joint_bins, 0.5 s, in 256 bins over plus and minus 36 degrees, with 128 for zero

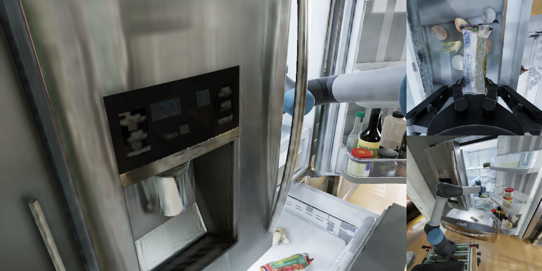R joints -203 -51 69 -122 -84 68, 793 -163 166, 26 0 -97, -97 0 -26, 55. Camera 276 540 617, 66 -61 -43, -69 -72 -5

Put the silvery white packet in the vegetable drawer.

126 119 142 121 129 128 46
